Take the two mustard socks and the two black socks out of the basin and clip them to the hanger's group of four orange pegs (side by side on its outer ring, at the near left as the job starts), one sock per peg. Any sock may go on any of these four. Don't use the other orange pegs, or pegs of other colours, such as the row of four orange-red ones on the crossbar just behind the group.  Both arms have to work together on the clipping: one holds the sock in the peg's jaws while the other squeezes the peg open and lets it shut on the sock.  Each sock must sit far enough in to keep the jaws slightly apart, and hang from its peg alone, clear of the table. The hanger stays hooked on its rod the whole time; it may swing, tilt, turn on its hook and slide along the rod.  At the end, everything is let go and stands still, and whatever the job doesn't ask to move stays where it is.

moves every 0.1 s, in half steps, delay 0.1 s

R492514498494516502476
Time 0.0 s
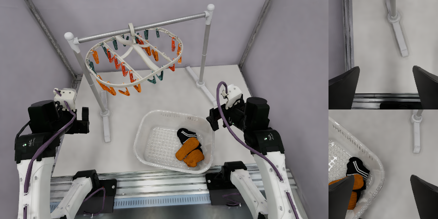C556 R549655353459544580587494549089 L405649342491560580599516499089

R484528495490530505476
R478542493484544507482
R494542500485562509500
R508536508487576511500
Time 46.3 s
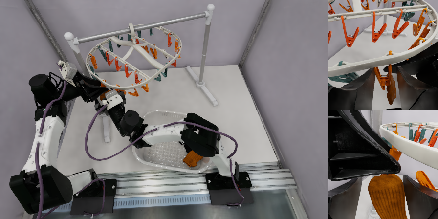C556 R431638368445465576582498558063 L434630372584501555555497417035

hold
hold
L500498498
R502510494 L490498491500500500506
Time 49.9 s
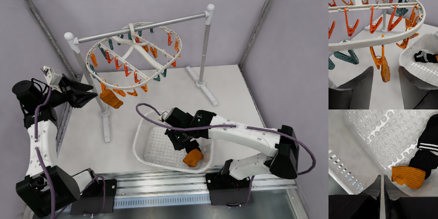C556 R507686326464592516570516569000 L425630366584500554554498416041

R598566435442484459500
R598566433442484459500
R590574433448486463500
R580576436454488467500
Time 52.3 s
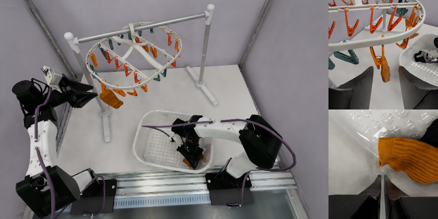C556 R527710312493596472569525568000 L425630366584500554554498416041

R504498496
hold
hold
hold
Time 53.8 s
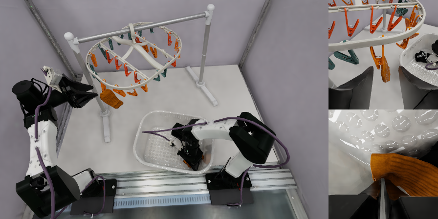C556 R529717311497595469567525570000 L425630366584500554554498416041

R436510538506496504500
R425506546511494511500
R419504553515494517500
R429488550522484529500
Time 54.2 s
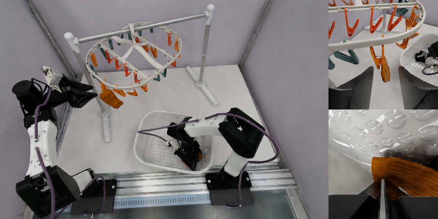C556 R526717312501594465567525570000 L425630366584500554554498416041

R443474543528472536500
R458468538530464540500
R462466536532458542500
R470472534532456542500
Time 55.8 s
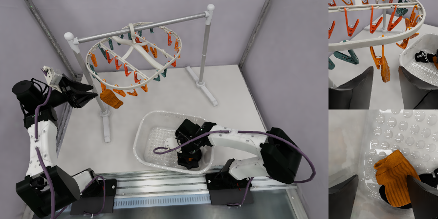C556 R518711321457589485488511599075 L425630366584500554554498416041

R467486518516476527500
R469486514511486521500
R471486514509492517500
R475488513507496512500
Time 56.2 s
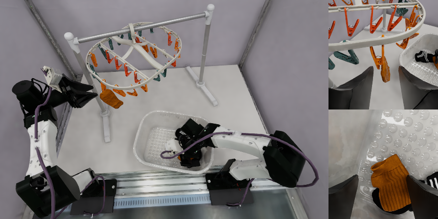C556 R517711322452586484479506598075 L425630366584500554554498416041

R477490513505498512500
R481490511505498510500
R486492507504500508500
R492494506
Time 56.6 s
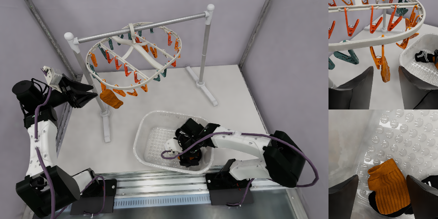C556 R515710323449585485477503597075 L425630366584500554554498416041

R498498502
R502500500
hold
R504502498
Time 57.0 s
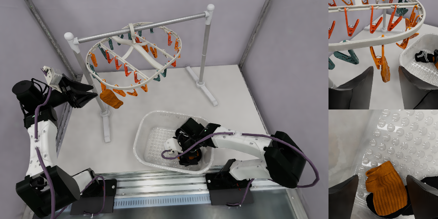C556 R514709323447584486477501597075 L425630366584500554554498416041

hold
R502502498
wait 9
R504502498500492498500
R504504496500484498500
R504506494500478498500
R502504494500472500500
R500500496500470502500
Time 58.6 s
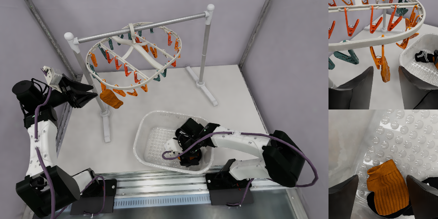C556 R515711322449585483473503596075 L425630366584500554554498416041

R496496498502468504500
R494494502502466504500
R490490503504466506500
R488486505504466508500
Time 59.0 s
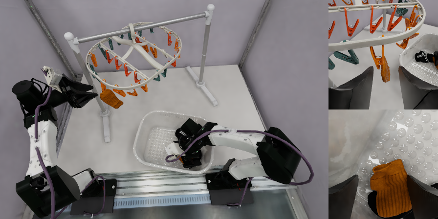C556 R517713321454585475460505591075 L425630366584500554554498416041

R488486505504466508500
R488488503504468508500
R488492503502468508500
R488498503502476506500
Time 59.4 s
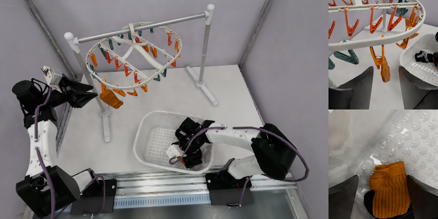C556 R517714320456585470449504586075 L425630366584500554554498416041

R486502507502482506500
R483502509504488506500
R485504509504492506500
R485510509502494506500
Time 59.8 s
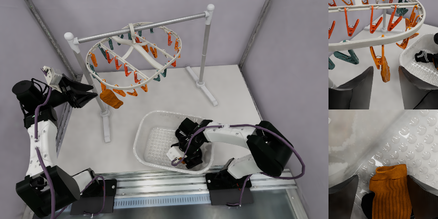C556 R517715320458584467443504582075 L425630366584500554554498416041

R487514509502496504500
R490516507
R496516506
R500514504
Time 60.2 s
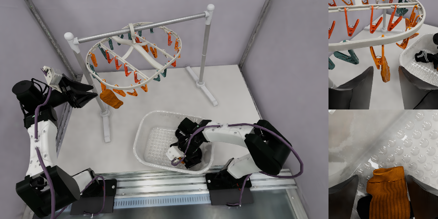C556 R515715320456583466442502582075 L425630366584500554554498416041

R502514504
R504514502
R504512502
R506512502
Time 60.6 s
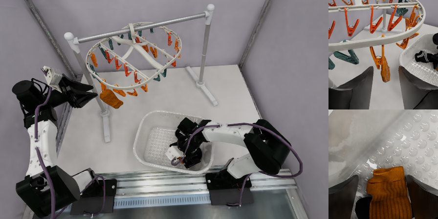C556 R514715321455583466442502582075 L425630366584500554554498416041

R506512502
R506512502
R504506504
R504506504
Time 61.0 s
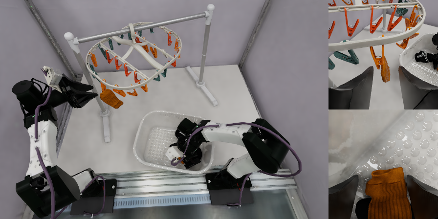C556 R514716320456583466442503582075 L425630366584500554554498416041

R504506504
R504508504502498498493
R504508502502500498493
R504508502502500498460
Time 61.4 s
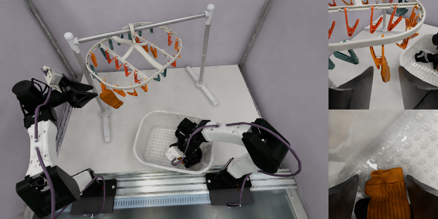C556 R514716321455583466442501581069 L425630366584500554554498416041

R506508498500500496460
R508506496498500496460
R510506495498500494460
R510506495498500494460
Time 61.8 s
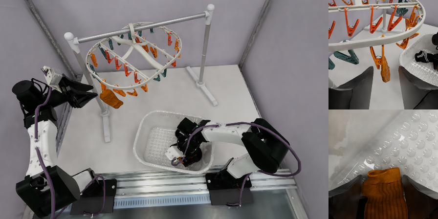C556 R514716322455583467442500581062 L425630366584500554554498416041

R510506495
R510506495
R510506495
R510506495
R510506495
R510506495
R510506495
R510504495
R510500495
R504476502498502500490
R499450512498504504490
R493426520498508508490
R482402527499508514490
R466388530503510524490
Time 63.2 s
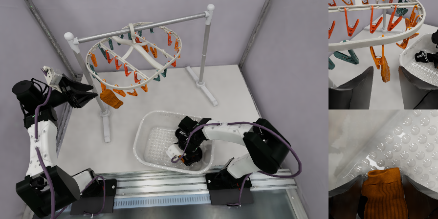C556 R515713323455583467444503583061 L425630366584500554554498416041

R461384524500514532490
R457386516496520540490 L505502490502490498514
R451382511493524548490 L511504483504480496514
R443378511493528554490 L516506473506472496510
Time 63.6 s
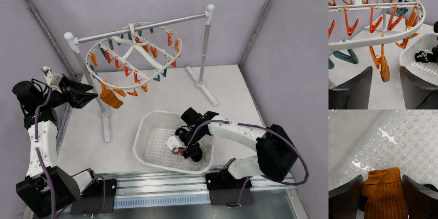C556 R512702327445579473450495587061 L425631365583500556556497417050

R437374514495528558490 L518496473510468497500
R433370518496528562490 L515494479512466497500
R433372518496528562490 L513500485510466495500
R435378516494528562490 L513504489506466492500
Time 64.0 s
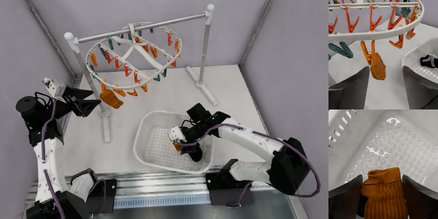C556 R506689329426565482466487593061 L428631359574497567568502426055

R437384514495528560490 L512506493505464490500
R437390516495528560490 L512510495503464488500
R435388518496526562490 L510512499503462488500
R435390520498526562490 L506514504503460490500
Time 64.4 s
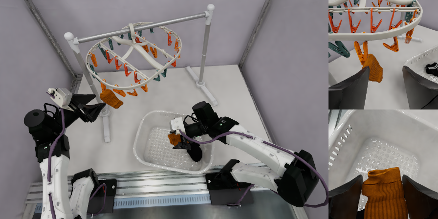C556 R500678332412546494485484598061 L432631354564491576577505436055

R435390524502528562490 L503514510503456490500
R436390530504530562490 L501516514502454492500
R438390537506532564490 L497514518504452494500
R440388541506534566490 L493510522506448496500
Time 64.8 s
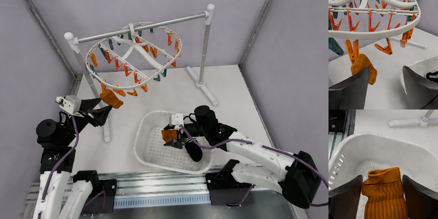C556 R492672334404527505501486599061 L438632352554487583584502445055

R439390543508536567490 L487508523508444496500
R442390541508536567490 L487504523510444497500
R446384541508538569490 L483494523514442495500
R466390534509530559490 L473478520516450493500
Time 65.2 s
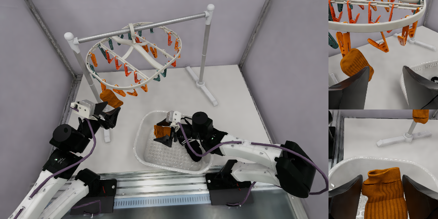C556 R483668338402509518517488598061 L444637352542487590591503458055

R472388532511528559490 L475472521517454491500
R478392529511526557490 L479472515517458491500
R477400523509524555490 L489474509517464491500
R485416513507518545490 L498478506513476491500
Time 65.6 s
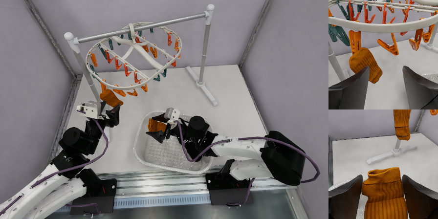C556 R477662343405493531531491594061 L443637354525484596597505476055

R493412514508516543490 L492476506513478491500
R495412512508516541490 L492472504513480489500
R492420508506514538490 L500478500513484491500
R490426505506512536490 L508484500510488493500
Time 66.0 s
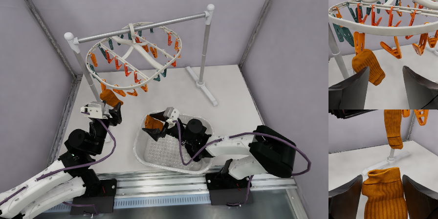C556 R475659345409483538539494592061 L443636355515480597599504486055

R490420507506512538490 L506486500508488492500
R491416510508512539490 L506484498508488492500
R494414506508508537490 L504484498508492492500
R498412502508506533490 L504486498508494492500
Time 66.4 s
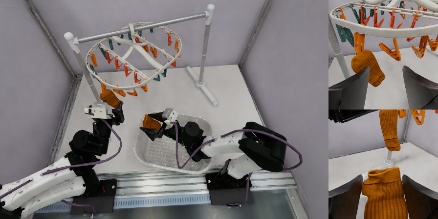C556 R473660347412479543545496589061 L444636355509478597600504492055

R500410500508504531490 L500488498506496494500
R498414496508502529490 L502488496506500494500
R496418496508500529490 L506490496504502496500
R496418494508498527490 L508492496504504496500
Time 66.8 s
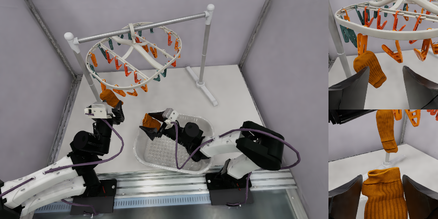C556 R473659347414477545547497588061 L443635355506477597600503495055

R498426496509498525490 L508494496
R500450496505500516490 L506496498
R502474496504500508490 L506500500
R502490496 L504502500
